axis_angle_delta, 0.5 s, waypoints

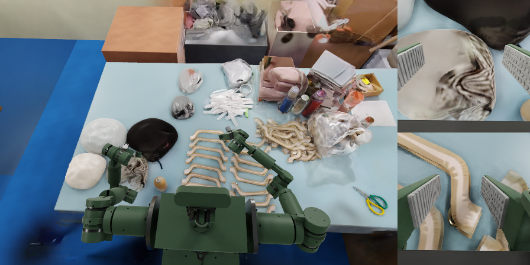R 628 -129 24, 45 22 -86, 44 -90 0, 49. L 399 437 137, 32 0 -95, -2 -100 0, 85. Camera -94 1 1350, 48 3 -88, 5 -100 -1

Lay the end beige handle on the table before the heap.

right position: 0.0 0.0 -0.7; rotation: 0.34 -0.36 -0.87 0.1; gripper: 5.1
left position: 0.0 0.0 0.0
